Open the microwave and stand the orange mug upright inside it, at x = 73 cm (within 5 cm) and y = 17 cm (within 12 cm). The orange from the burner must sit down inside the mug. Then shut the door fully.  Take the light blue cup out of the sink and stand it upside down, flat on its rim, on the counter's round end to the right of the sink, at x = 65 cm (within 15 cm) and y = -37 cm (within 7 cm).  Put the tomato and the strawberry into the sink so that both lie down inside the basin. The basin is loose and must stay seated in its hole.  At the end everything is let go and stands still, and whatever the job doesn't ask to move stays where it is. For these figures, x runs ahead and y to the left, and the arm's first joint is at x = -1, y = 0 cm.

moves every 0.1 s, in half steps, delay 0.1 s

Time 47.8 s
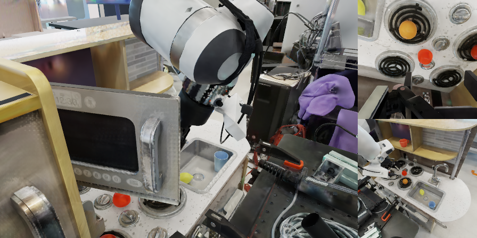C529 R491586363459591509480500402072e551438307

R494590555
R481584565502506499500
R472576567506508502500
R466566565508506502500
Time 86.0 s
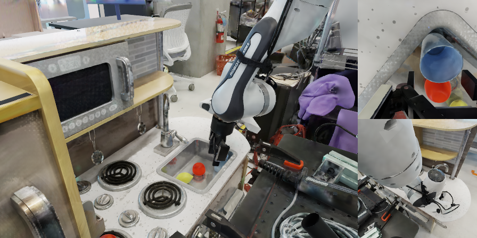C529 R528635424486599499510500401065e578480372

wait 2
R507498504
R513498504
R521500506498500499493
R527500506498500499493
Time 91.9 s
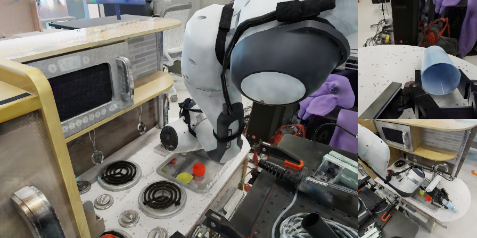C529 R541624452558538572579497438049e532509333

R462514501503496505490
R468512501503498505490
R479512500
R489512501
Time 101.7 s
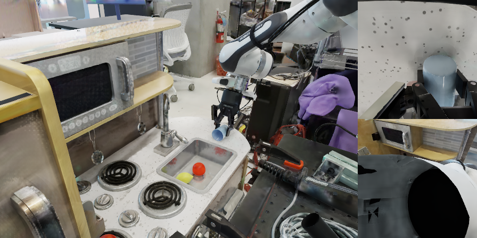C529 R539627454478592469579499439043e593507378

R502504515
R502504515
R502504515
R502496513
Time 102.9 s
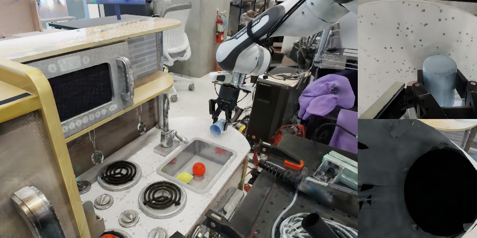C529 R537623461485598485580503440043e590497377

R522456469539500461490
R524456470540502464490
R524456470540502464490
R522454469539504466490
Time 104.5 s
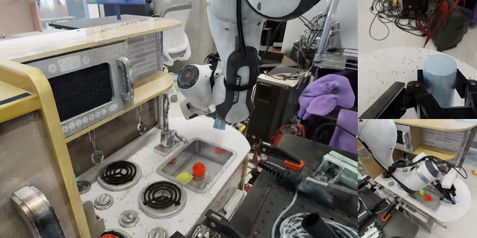C529 R539613459543566562583500444043e538489343

R521512492545502469490
R518514497544502471490
R516518501541502475490
R517522505530502482490
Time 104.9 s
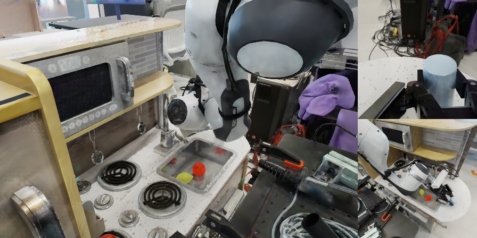C529 R540614457552541574582498443043e531503332

R517526505520502489490
R519526508512502495490
R521518506509504498490e513508527
R520516504506504500490e514498531
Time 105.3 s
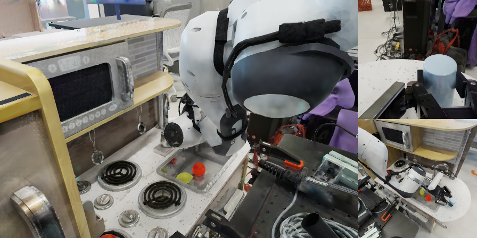C529 R540617457553533578583498444043e530511329

R521518500504506501490
R520520497501506504490
R520518496501508504490
R520514496501506504490
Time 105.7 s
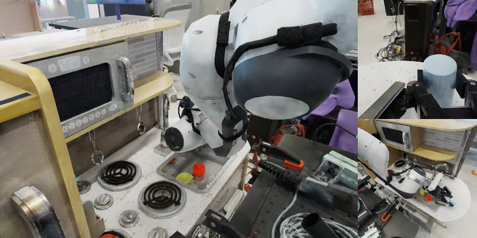C529 R540618458553530579584498445043e531512330

R521514494499506504490
R521514494499506504490
R521514492499508504490
R519512493499508504490
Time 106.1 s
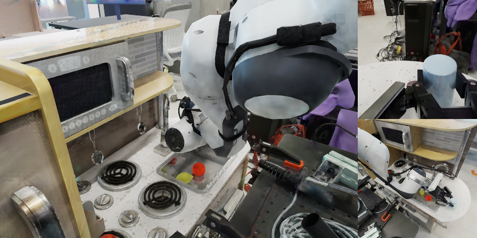C529 R541619458553530579583499445043e531512331

R512506495499506504490
R503498497
R499494496
R499496496
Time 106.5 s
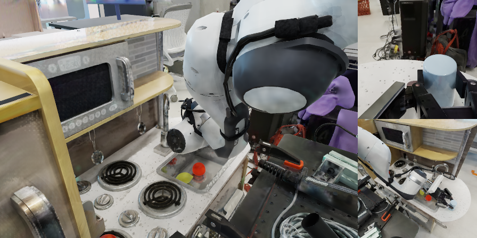C529 R542620458554531578582500443043e532512333

R502498494
R506500495
R507502496
R507500496
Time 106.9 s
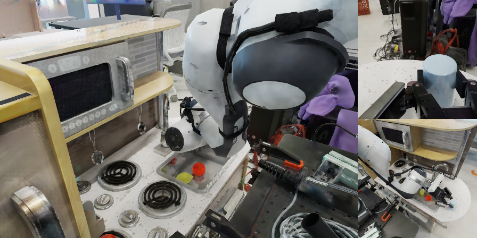C529 R542620458555532578582501442043e532511333

R505500497
hold
hold
hold
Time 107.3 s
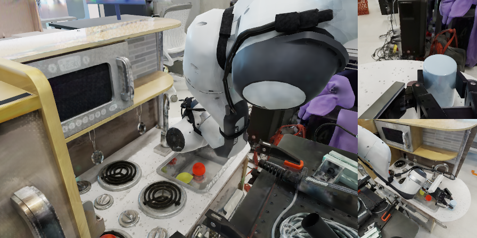C529 R543620458555532577581500442043e532511333

hold
R498498499501498498539
R498498499501498498539
R498498499501498498539
R498498499501498498531
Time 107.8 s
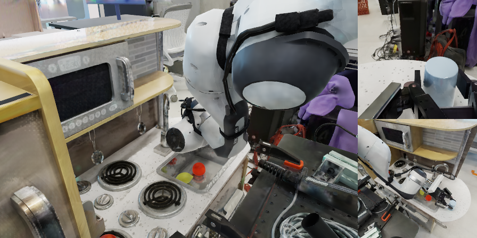C529 R543620457555532577582500442059e532511333

R499498502500498500523
R501498502500500500514
R501498504500500500506
hold
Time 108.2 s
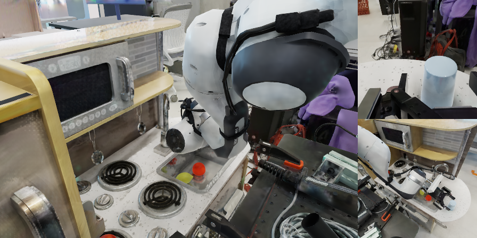C529 R543620457555531578582500442082e532511333

hold
hold
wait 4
R497494497498500501500
R497484497494500505500
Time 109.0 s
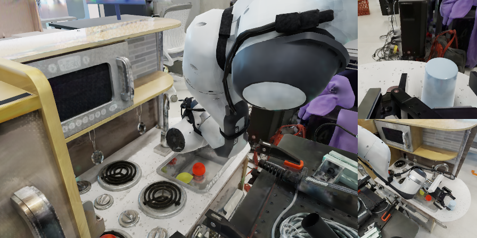C529 R543619457555531578582500443082e532510333

R493464483489502509500
R492444471485504514500
R490436443480506519500
R491436418474508524500e495352482
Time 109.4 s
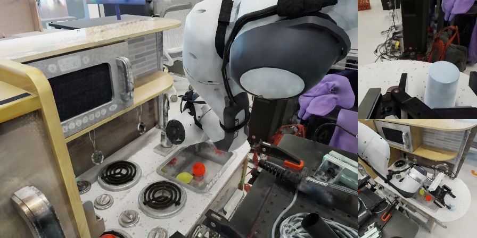C529 R541616457553537577582501443082e531505332

R496448417477508520500e501366484
R498464401475508520500
R499476391475508520500
R497482384475508522500
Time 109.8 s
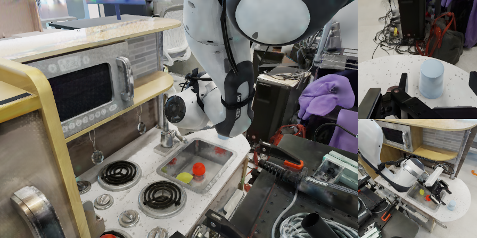C529 R538609448550550571580504441082e530489330

R491484383475508522500
R487482383475508522500
R483482389475508522500
R475482394474510524500
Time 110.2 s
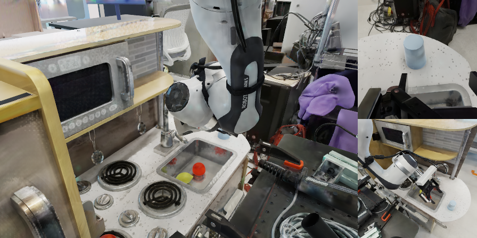C529 R535609430545564563579505438082e532475326

R468484399474510524500
R462486403474510524500
R456490410474510524500
R452492415474510524500
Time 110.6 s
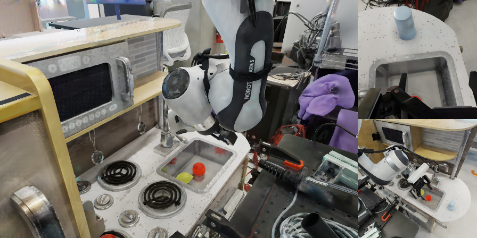C529 R529608418539574555577507436082e535466325

R451492421474510524500
R469490445480508517500
R468490447481508515500
R463494443480510517500
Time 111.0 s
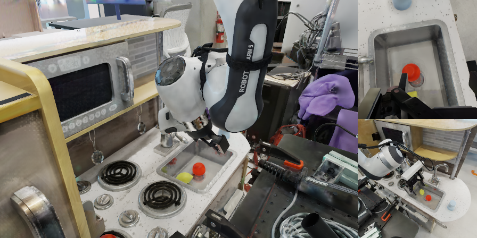C529 R521608406532583546575508434082e539459326

R454496432477510520500
R467496448483508516500
R467494448481508515495
R465494444480508517495
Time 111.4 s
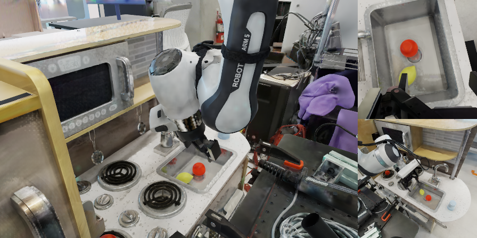C529 R513608397526589538572508431082e542456327

R455496434477508520500
R469494451483508516500
R467494448481508515500
R464494445480508517500
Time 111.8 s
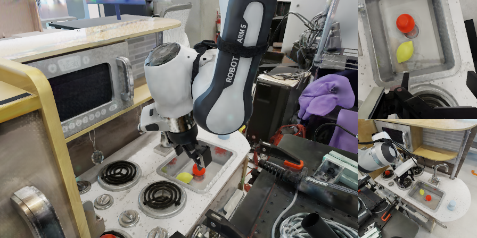C529 R506609388519594530570508429077e544454329

R455496434477508520500
R470496453483508514500
R469496451481508513500
R464496445481508515500
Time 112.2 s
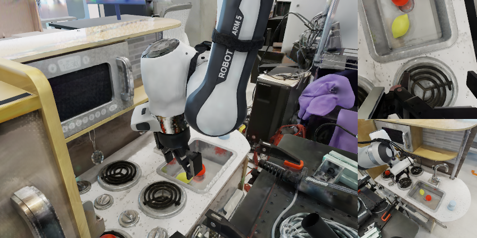C529 R498609378511597520568507427077e547452331

R454498436478508518500
R470496453483508514500
R468498453483508516500
R464498447480508517500
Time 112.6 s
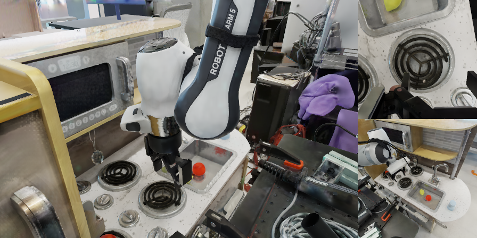C529 R490609369503599512566507425077e548452334

R456500437478508518500
R470500453483506514500
R466504452481508513495
R461508449481508515495
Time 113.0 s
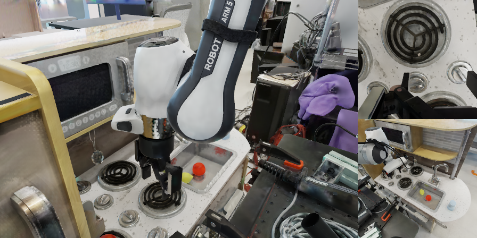C529 R484608360495600504565506424077e550452336

R452510438478508518500
R465512456481508513500
R464514454481508515500
R457514449480508517500
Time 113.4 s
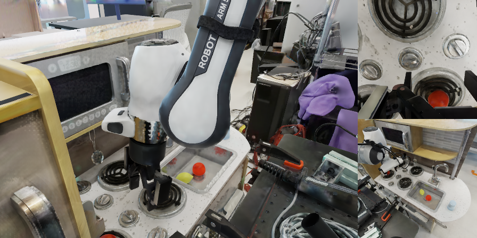C529 R477607350487599495563505422072e551454340

R450514445478508518500
R461516457481508513500
R465516464482508511500
R466514473484508510500
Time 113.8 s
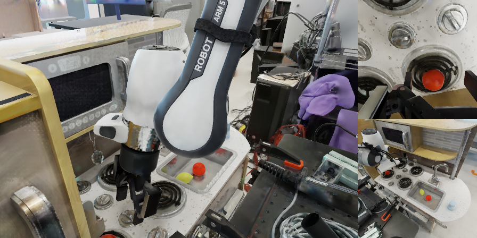C529 R471608341479597487561503421072e552457343

R465514477486508511500
R467514484487508509500
R472514488489508507500
R475514493490506505500
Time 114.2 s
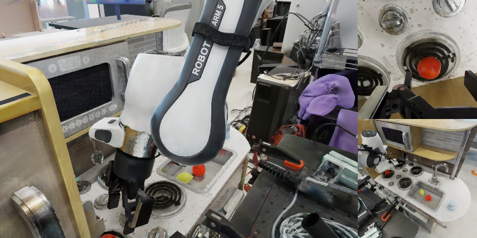C529 R467608337475595483560502420072e552459345

R478514496492506506500
R478514498492506506500
R478514498492506506500
R480514498491506503500
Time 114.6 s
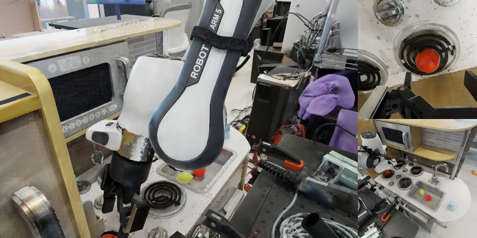C529 R465608334472594481560502420072e552461346

R482512503493506502500
R488512507493506502500
R491512510496506501500
R493512510496506501500
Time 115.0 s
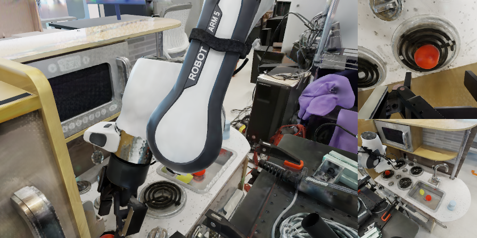C529 R464608333470593480559501419072e552462347

R492512512496504501500
R492512512496504501500
R493510510
R496508507
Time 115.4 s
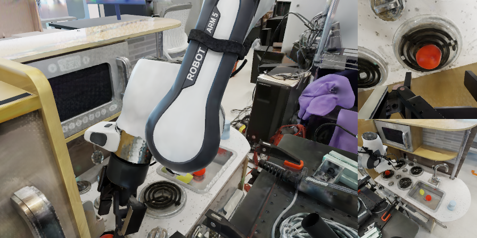C529 R463609334470593479558501419072e552463348

R498506501
hold
hold
hold
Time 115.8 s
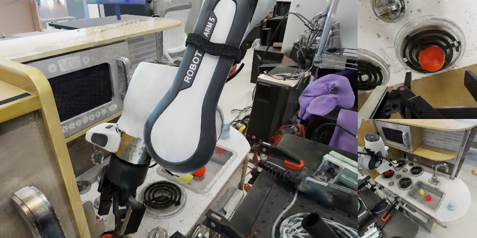C529 R462610334469593478557500418072e552465350

R504498499
R504498501
R504498501
R504498501
R504498501
R504498501
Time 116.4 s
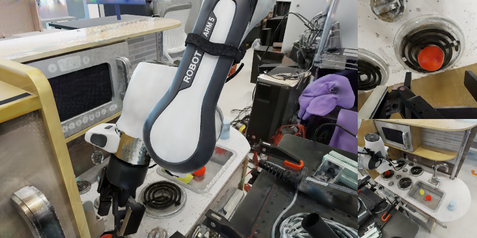C529 R463610334470593478558500418072e552465350

R501496502
R501496502
R501496502
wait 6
R499514498
R494526498
R487552496
R478576496
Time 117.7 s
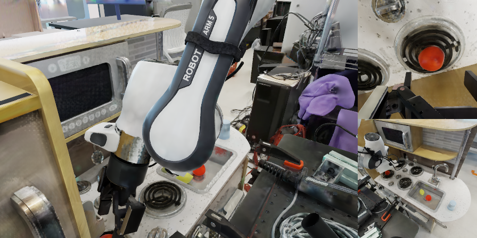C529 R463610334470593478558500419072e551466349

R471586493
R467586492
R468570495
R471556498
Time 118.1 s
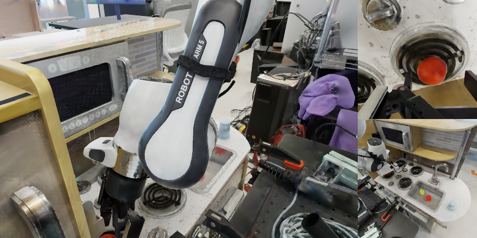C529 R462619333472593478558498419072e548471349

R477538501500502506500
R480526503503502505500
R484520504503502505460
R485518502503502505460
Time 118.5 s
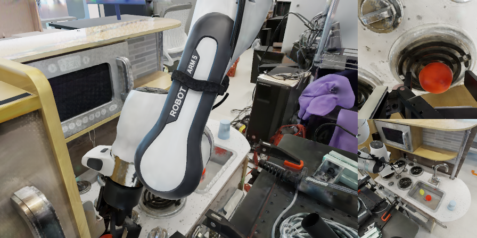C529 R461622333472593478558498419071e546475349

R485516500501502504460
R487516500501502504460
R490516499501502504460
R492514498501502504460
